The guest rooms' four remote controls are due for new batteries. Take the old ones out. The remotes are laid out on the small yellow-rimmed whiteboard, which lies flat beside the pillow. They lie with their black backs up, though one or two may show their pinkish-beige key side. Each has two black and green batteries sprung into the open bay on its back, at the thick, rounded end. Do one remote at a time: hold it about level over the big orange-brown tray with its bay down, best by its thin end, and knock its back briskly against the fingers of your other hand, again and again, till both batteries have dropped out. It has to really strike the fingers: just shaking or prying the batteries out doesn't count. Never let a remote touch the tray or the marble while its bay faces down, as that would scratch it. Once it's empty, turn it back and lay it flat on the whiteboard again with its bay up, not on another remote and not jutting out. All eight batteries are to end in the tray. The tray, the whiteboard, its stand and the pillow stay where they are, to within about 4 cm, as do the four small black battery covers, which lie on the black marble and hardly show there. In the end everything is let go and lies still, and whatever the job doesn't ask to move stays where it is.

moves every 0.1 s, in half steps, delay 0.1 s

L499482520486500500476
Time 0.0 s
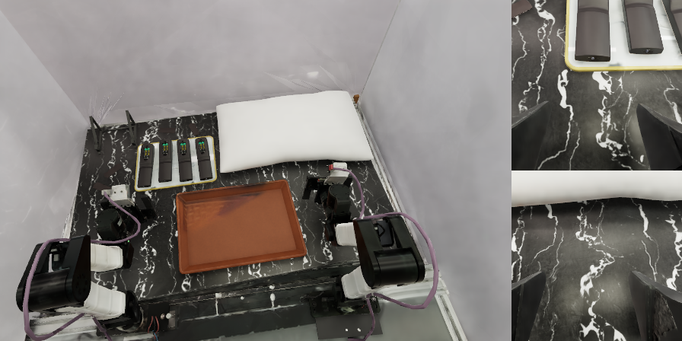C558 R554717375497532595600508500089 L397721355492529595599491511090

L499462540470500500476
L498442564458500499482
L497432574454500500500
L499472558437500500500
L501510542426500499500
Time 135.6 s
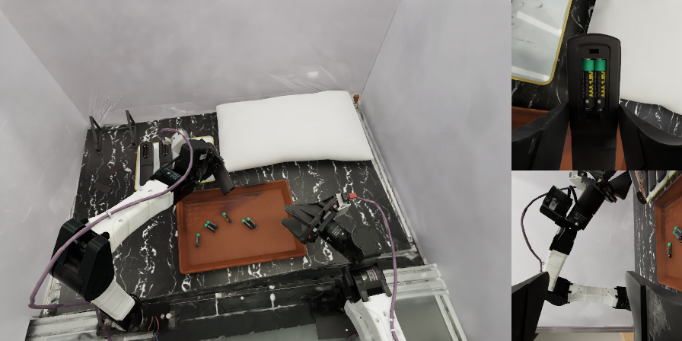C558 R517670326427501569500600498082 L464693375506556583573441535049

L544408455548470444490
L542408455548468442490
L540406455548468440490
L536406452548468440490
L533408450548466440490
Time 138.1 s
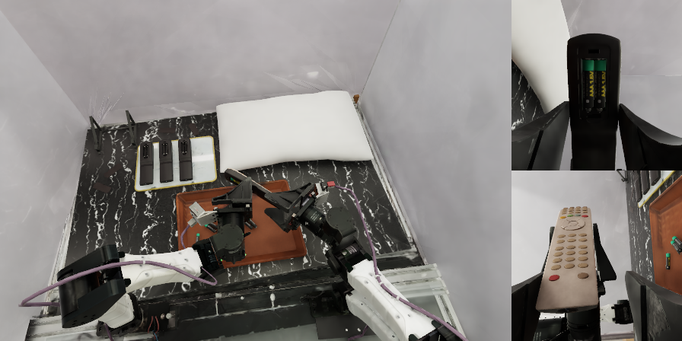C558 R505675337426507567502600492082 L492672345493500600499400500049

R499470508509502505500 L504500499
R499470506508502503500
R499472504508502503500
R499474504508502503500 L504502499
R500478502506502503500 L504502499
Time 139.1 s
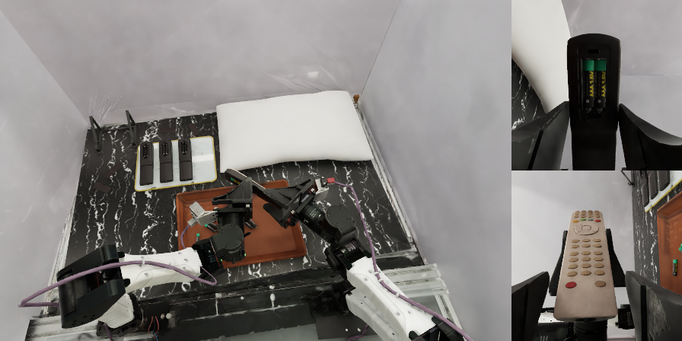C558 R505671338427503568501600496082 L492672345493500600499400500049

hold
hold
hold
R500502500500500500460
R500502500500500500460
R500502500500500500460
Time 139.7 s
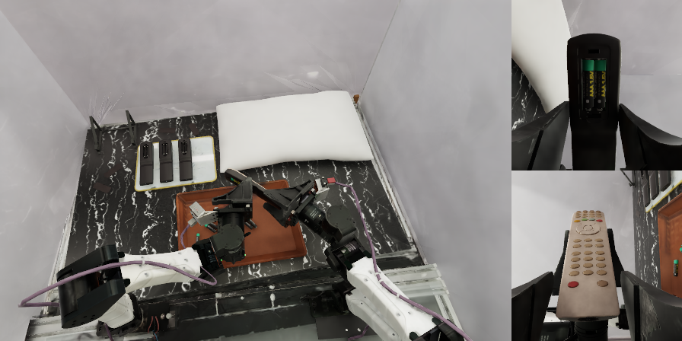C558 R505671338427503569501600496060 L492672345493501600500400500049

R500502500500500500460
R500502500500500500460
R500502500500500500460
L500500500500500500524
L500500500500500500524
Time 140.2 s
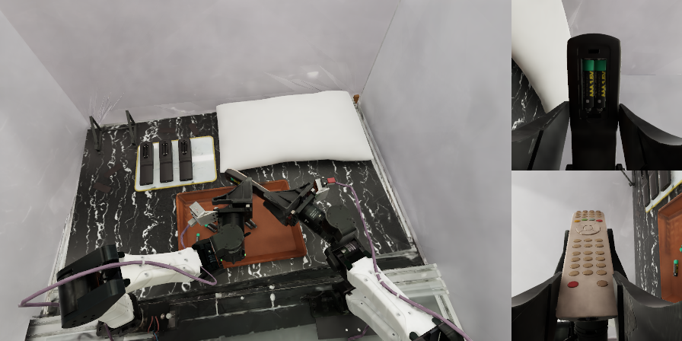C558 R505671338427503569501600496048 L492672345493501600499400500050

L500500500500500500521
hold
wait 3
L502500470
L504500440
L501500430
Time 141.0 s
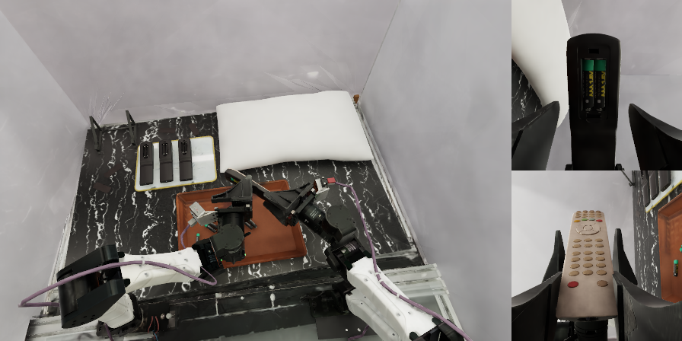C558 R505671338427503569501600496048 L493672344494500600499400500072

L495504413
L483512415499494504500
R500502500525500475490 L480542449499504506500
R500502500551500450490 L482566484499516508500
R500500500576500429490 L484582516499528508500
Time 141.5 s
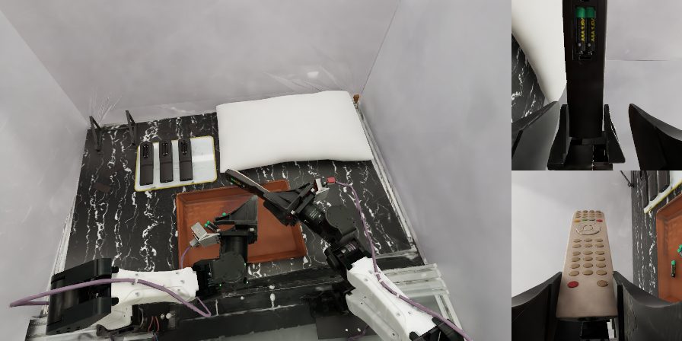C558 R505671338427503569505600501048 L496671329500499600496400499072

R502492500587498418490 L494586528499536508500
R502482502596498413490 L509584527499544504460
R504480502600500412490 L520588521499550504460
R505486505600500408490 L522590517499554504460
R507490505600502408490 L520586515502554502466
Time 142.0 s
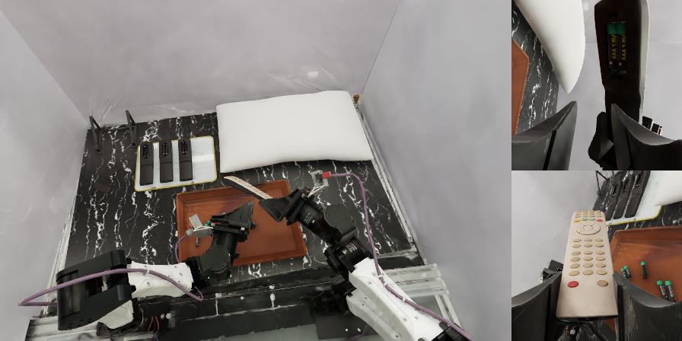C558 R504672337426503567546575547048 L494685335518501598499400501032

R511488509600504408490 L518556504502542500470
R511484509602504408490 L515530494504530499486
R504468484579506435490 L512504483504520499500
R499452462555508463490 L504500486504512499500
R496442449534508486490 L495512491501506504500
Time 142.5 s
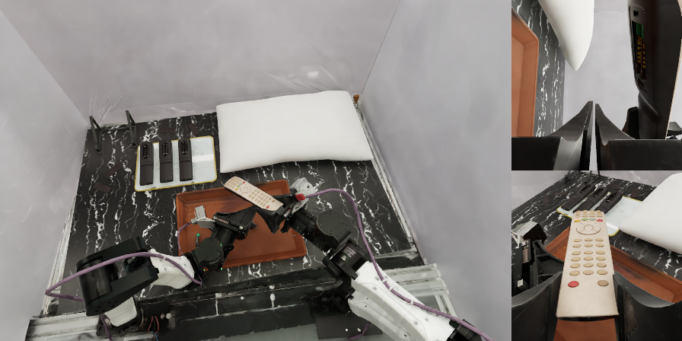C558 R502674334425503566566513574048 L497693336537501593498400502000

R503470464522510501490 L491514495
R512508487515514506490 L490516497
R515554506506516503490 L492494501
R513586508500512498490 L496472501
R509584507498508498490 L496454501
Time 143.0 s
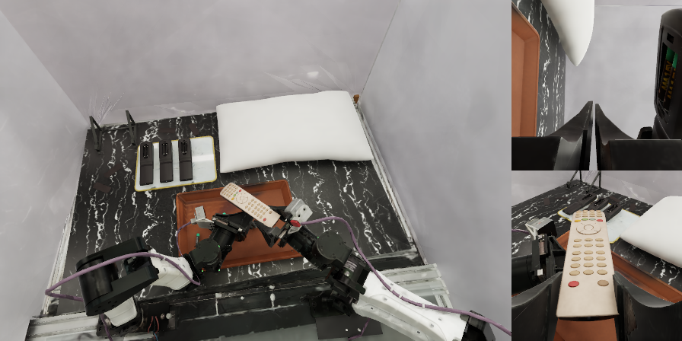C558 R500675326425497567567501575048 L496693335539501592499400501000

R505552505 L498452502
R501488504505504507490 L500480502
R502454502503502504490 L503504504
R502426502503502504490 L503526506
R500424502 L503528506
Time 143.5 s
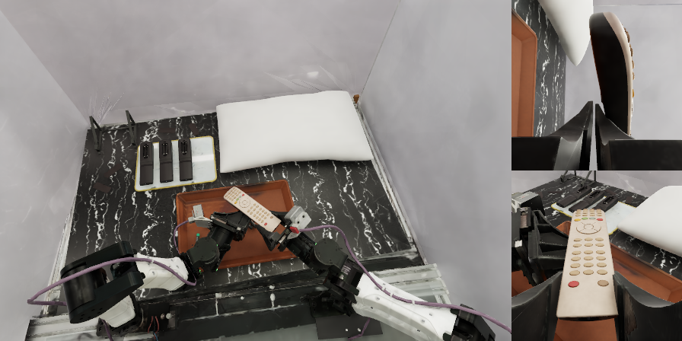C558 R501681327427496568568501573048 L496691335539502592501400502000

R502466500502500502490 L501502504
R504526501496500498490 L498464502
R504580501493500491490 L498440502503498494500
R502582500491500491490 L498440502
R500518498498498498490 L499476504
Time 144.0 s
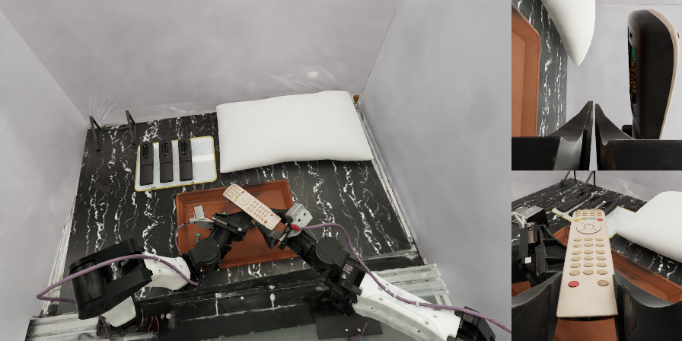C558 R501680327427496569569501573048 L496691335539501592500400501000

R498450500503498506490 L503512506
R500422500503500506490 L505528507
R498418500503498506490 L503528506
R498462498501498504490 L501498504
R502526498498500498490 L498462502
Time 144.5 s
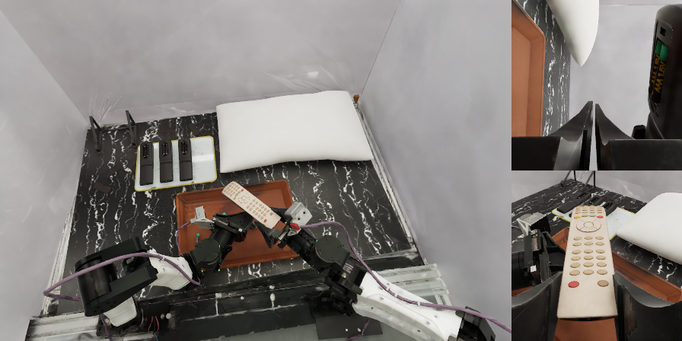C558 R501674327428493569569501573048 L496695335539503592502400502000

R500582498493498491490 L498438502503498494500
R502582500493500491490 L498440502
R502516500498500500490 L499476504
R498446500503500506490 L503512504
R500420500503500506490 L505528505
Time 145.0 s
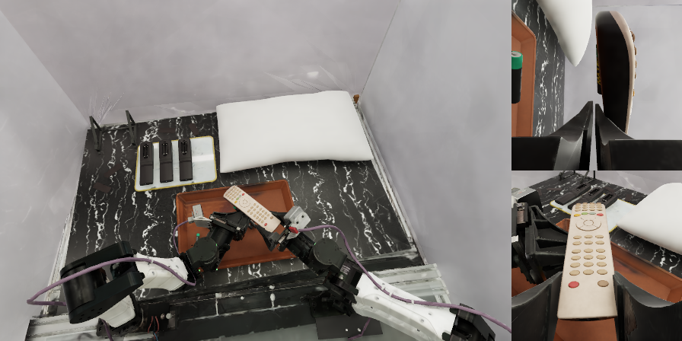C558 R501682327427497569569501573048 L495690335539501592500400501000

R500416502503500506490 L505530505
R500464500501500504490 L501500504
R502530500496500498490 L500464502
R502582498493500491490 L498440500
R502582500493500491490 L498440500
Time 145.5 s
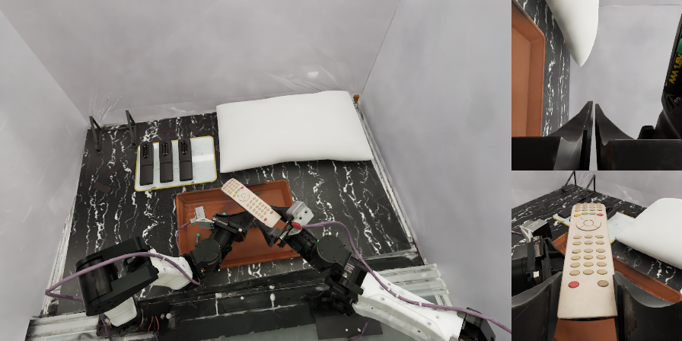C558 R501675327428493569569501573048 L496694335539502592501400502000

R502516500498500500490 L502476502
R500446502503500506490 L505516505
R500422500503500506490 L505528505
R500414500505500507490 L505532505
R504430515501498504490 L502516502
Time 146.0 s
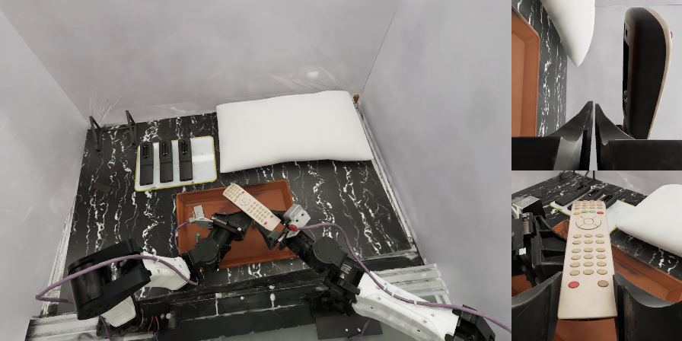C558 R501678327428496569569501573048 L496693335539502592501400502000

R510466530497500496490
R512492536491498491490 L498492500
R505494523493496493490 L498494500
R497494512493490495490
R495490507492488497490
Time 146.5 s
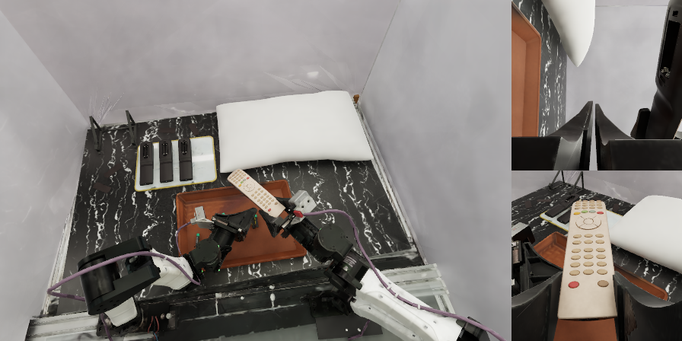C558 R504673333430497572572500570048 L496694335539500592499400501000

R498480512494492499490
R500476514496494499490
R497478510496492499490
R499482510496492499490
R501482510496494499490
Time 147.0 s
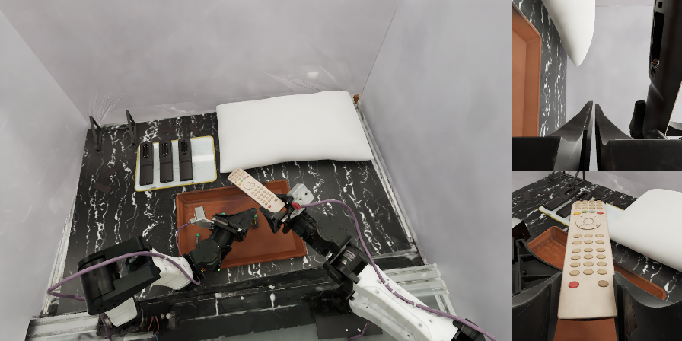C558 R504673336429501571571500571048 L496694335539501592499400501000

R498482504496494501490
R496480499498494502490
R494480497498494504490
R496480498499496504490
R498480498
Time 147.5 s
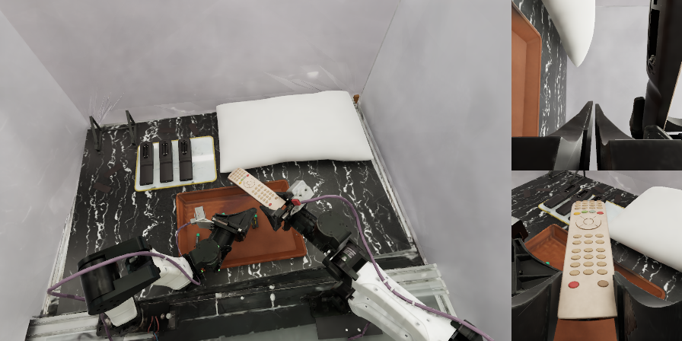C558 R504674337428503570570500572048 L496694335539501592499400501000

R498480500
R498482500
R500486500
R500496498
R500504498
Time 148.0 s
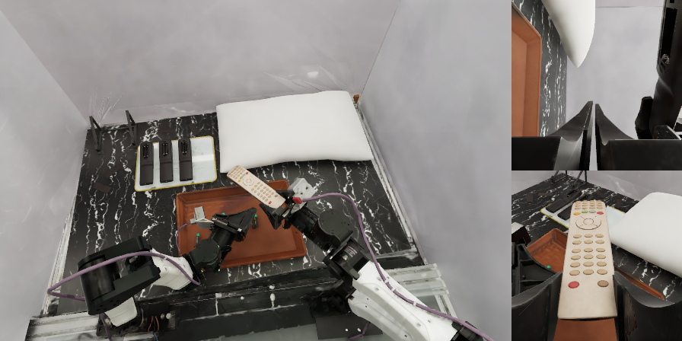C558 R504671337428501569569500572048 L496694336538501592499400501000

hold
hold
hold
hold
R500500500473500525490 L495482491500498500540
R500500500447500550490 L490464481502494500540
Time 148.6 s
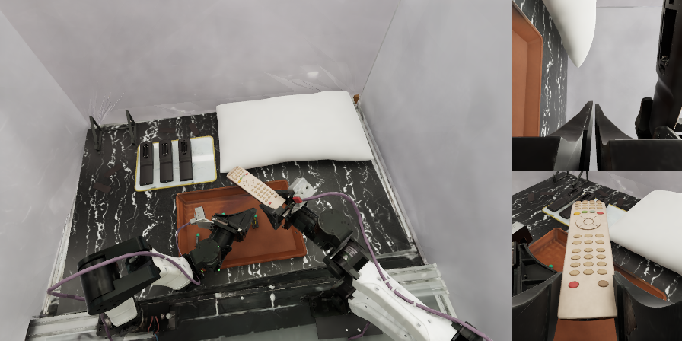C558 R504671337427502569569502573048 L496694336538501592500400501003

R500500500424500571490 L485450476502492500540
R496500498413498582490 L487446476502492500540
R489500493408494589490 L487462488501490504540
R487500490406494593490 L488476498499488508528
R487502488405494595490 L494482503499488510505
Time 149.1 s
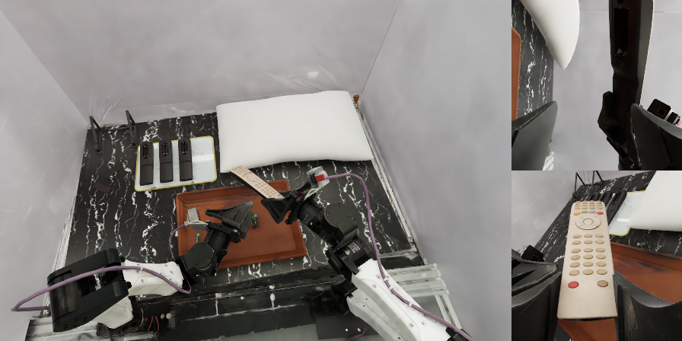C558 R506670339429503571559557557048 L493683332535498594496400499079

R489508489403494595490 L498474504501490508500
R491512489403494595490 L501460504503490504500
R493510491403496595490 L503450504504492502500
R495506493431508570490 L503448504504492502500
R499502496458522547490 L504450502503492504500
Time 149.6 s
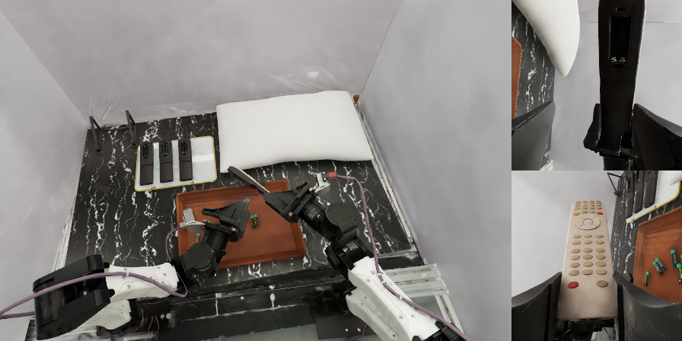C558 R505671338428504569516598510048 L491679332529499596497400499082

R500500498481532526490 L506458515503492504500
R506506503492542513490 L513466526503492506500
R516522514492538503490 L518476547503494506500
R521534523490532497490 L523484557503498506500
R523538523491524495490 L521496559501498508500
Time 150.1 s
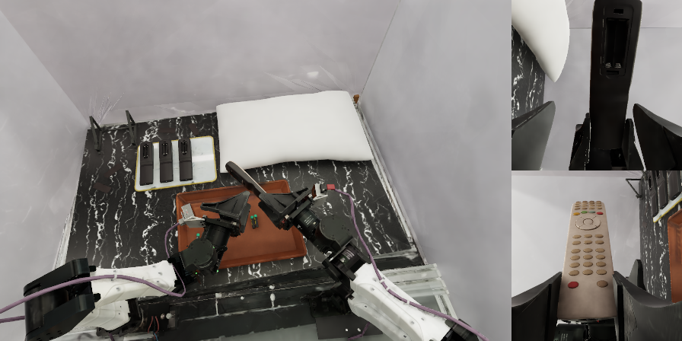C558 R503666336435499576499600500048 L492672335525497597496400498082

R518536516493518495490 L523504553501502510500
R511532509495512495490 L529502540501506508500
R507532505495508495490 L529498538501506506500
R506528503497504496490 L526498534501506506500
R502516500 L524498529501504506500
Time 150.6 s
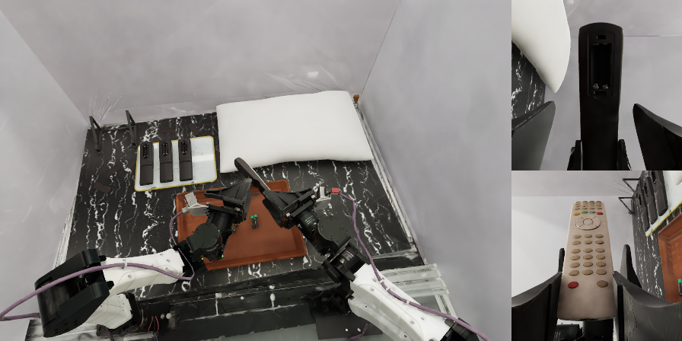C558 R506670339443502582500600497048 L493672343523498597497400498082

R498506498 L523496529501504504500
L521498529501504504500
L521498529501504504500
L519498527501504504500
L520496521501504504500
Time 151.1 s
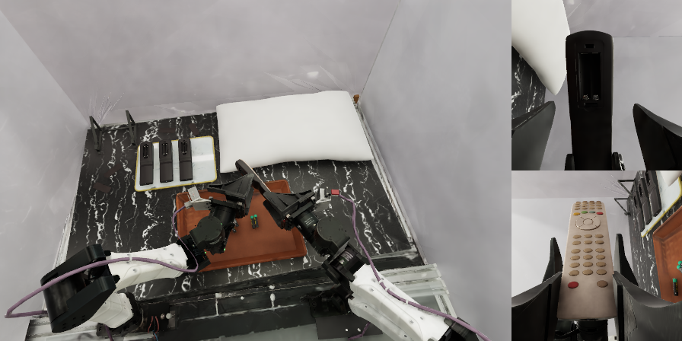C558 R506671339443504582501600496048 L494672347523498597498400498082

L516496516
L515498512
R498496500 L515498512
R498496500 L513498512
R498496500 L513496512
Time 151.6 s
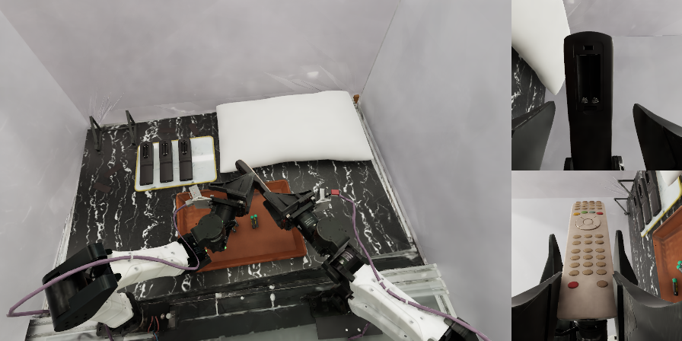C558 R506672339443504582501600496048 L495672347524498597498400499082

L511498511
L507498507
L504500502
hold
hold
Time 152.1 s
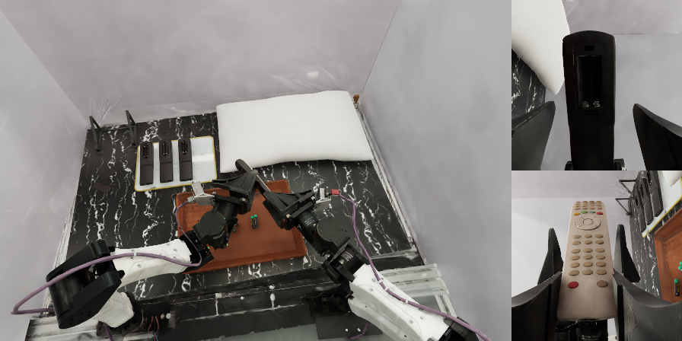C558 R506671339443503582501600497048 L496672349525498597499400498082

hold
hold
L500500500500500500460
L500500500500500500460
L500500500500500500460
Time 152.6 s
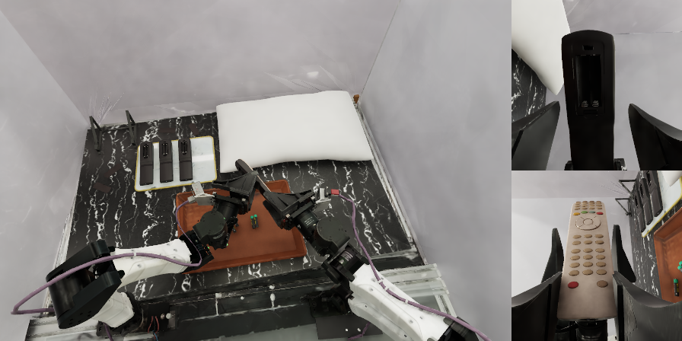C558 R506671339443503582500600497048 L496672349525498597500400498060

L500496500502500498460
L500496500502500498460
L500496500502500498460
R500502500500500498534
R500502500500500500534
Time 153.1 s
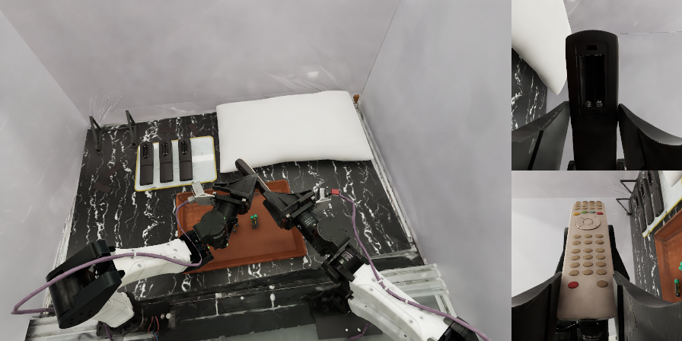C558 R506671339443503582500600497048 L496672349525498597500400498049

R500502500498500500533
L498492498
L498490498
L498492498
L498494498
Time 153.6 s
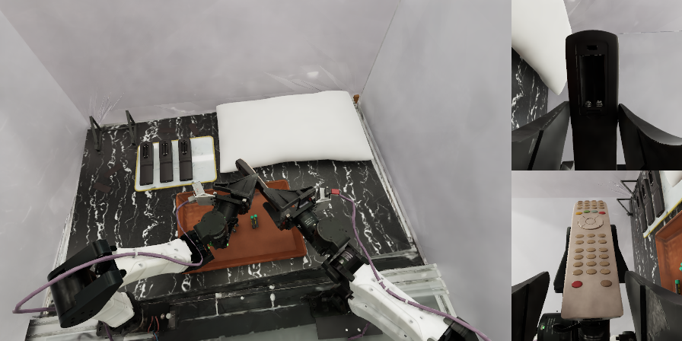C558 R506671339443502582500600497081 L497672349525498597501400498049

R517504474 L498496498
R535506450
R537506446
R542522441 L493500505
R539544447489502491500 L486504514
